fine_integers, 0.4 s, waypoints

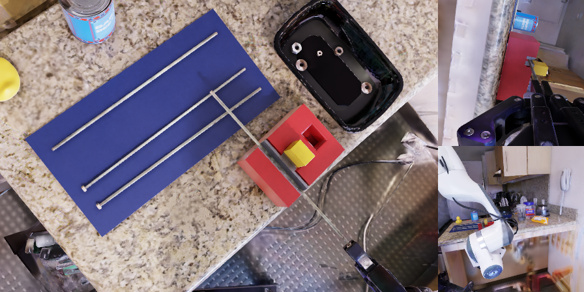R 358 -144 47, 75 66 0, -14 15 98, 6. Camera 455 200 708, 10 -19 -98, -2 -98 19
35798,-14426,4663,5767,17328,15774,592

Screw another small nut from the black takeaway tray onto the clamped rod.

35911,-14118,4699,6065,17347,16036,22
